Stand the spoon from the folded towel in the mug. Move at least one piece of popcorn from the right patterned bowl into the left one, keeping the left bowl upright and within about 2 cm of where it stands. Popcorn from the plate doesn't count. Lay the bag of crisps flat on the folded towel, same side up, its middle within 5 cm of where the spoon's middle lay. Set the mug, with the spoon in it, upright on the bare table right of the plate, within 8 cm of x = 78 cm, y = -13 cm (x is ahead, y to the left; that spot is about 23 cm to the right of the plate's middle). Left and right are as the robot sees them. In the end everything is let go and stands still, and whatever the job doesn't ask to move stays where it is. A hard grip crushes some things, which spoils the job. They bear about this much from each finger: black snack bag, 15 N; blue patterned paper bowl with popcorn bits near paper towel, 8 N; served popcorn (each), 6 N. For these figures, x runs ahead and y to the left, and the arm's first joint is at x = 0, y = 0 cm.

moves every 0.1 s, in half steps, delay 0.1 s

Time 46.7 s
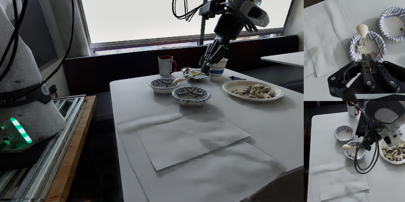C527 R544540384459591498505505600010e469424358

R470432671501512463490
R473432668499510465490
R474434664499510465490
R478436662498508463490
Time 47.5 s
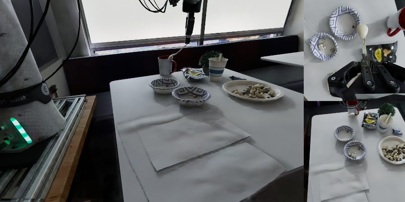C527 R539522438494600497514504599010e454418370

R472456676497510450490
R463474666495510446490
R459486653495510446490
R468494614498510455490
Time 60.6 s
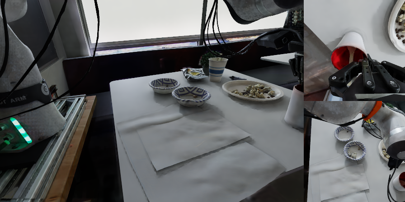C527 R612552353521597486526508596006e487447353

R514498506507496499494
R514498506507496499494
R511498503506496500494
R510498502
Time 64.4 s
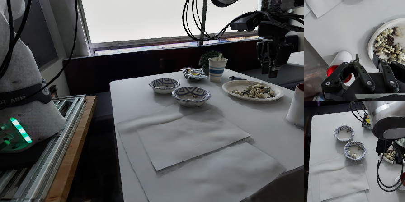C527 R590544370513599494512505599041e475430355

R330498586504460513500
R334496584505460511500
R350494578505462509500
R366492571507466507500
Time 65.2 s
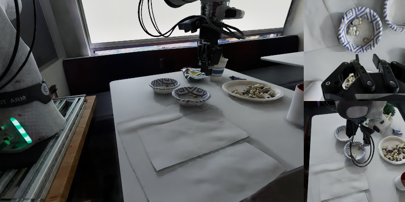C527 R549547391498600498484502599041e459416356

R500488508504492496500
R504490507506492494500
R505490509506492494500
R507490510506494494500
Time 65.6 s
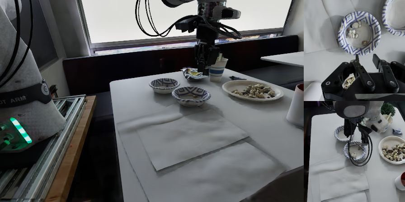C527 R547547391498600498482501598041e458415355

R504490507504496496500
R504492504
R501496501
hold
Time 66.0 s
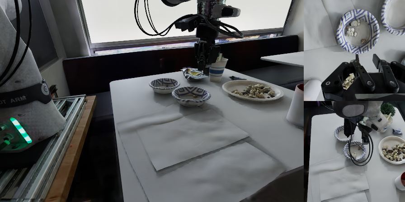C527 R548545392500600500480500598041e457414355

hold
hold
hold
hold
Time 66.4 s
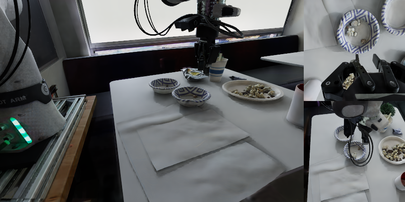C527 R548545392500600500480500598041e457414355

hold
R499506501500490500485
R496512501500480500485
R487526501500458500488
R483536500500442500500
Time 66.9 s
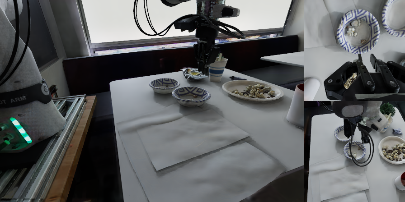C527 R547546393500600501474499597027e457414355

R477546500497426500500
R477554500497418500500
R480560500496418499500
R483564500499420499500
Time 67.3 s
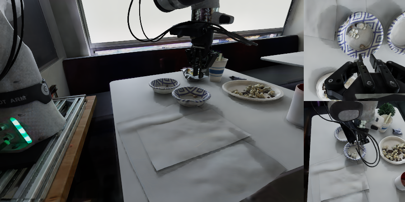C527 R543551393499600501442499582026e458414354

R492572497499442499500
R497578494499462499500
R503580494496478499500
R506580497496488499500
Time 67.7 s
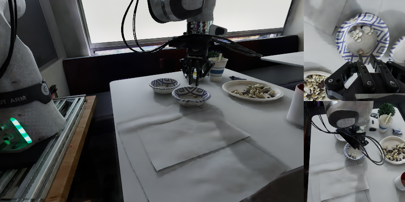C527 R540560393499600501422499563026e461417354

R508566500497492500500
R511554500
R516540499
R518534499
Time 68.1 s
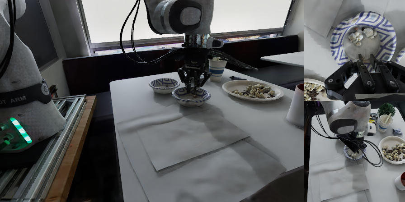C527 R538568393499600501420498560026e466421356

R521524499
R521518499
R521514499
R520512498
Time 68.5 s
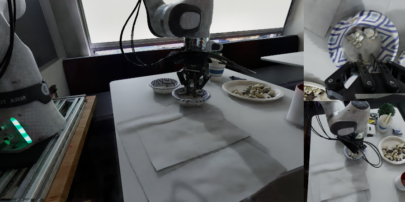C527 R538570393499600502420498560026e467422356

R520512498
R517512498
R513510499
R507508499
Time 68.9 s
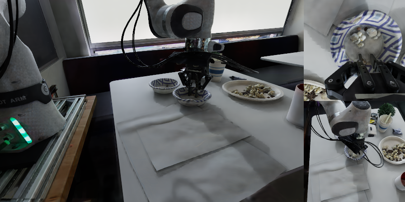C527 R540571393500600501419499559026e468423356

R501506501
hold
R497496503
R496494501
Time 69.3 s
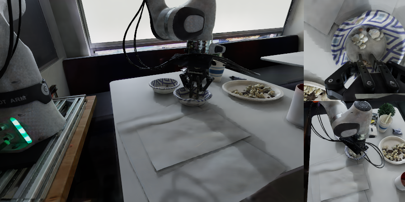C527 R541573393499600500419499559026e469424356

R494494500
R496494499
R497494497
R497494497
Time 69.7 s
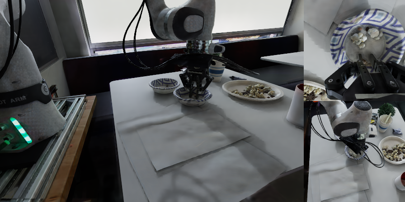C527 R541573393499600500419499559026e469424357

R497494497
R497494497
R496494499
R496494499500500500491
R494496497500500500491
R494498497500500500494
R493500498
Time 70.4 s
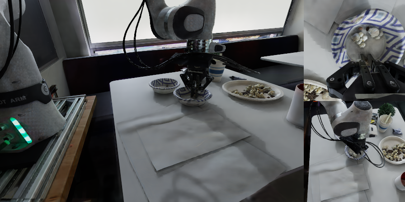C527 R542572393500600500419500559017e469424357

R493500498
R496500499
hold
hold
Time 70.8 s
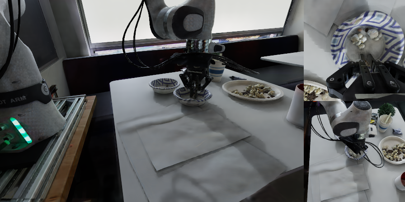C527 R541572393499600500419500559017e468423357

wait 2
R501484501
R501466501
R496438504
R489414508
R480418514
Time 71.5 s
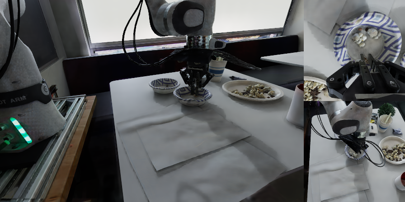C527 R542568393500600500419500559017e466421356

R473430521
R474458516
R479482512
R486498508
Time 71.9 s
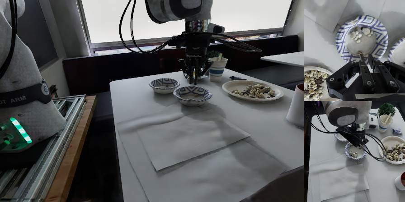C527 R540557394501600499419502559017e460416355

R491504508
R494504508
R497502508
R500502506
